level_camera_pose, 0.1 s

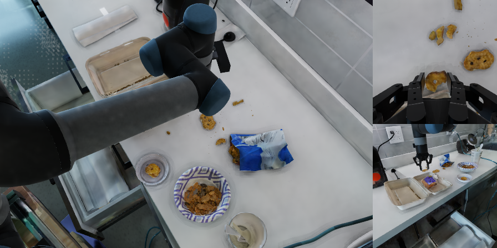R 30 758 511, -1 100 -1, 19 0 -98, 37. Camera 815, 0 89 46, 100 0 0
R508689378499600499519500402037

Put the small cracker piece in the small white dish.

R507678378500600500519500402036
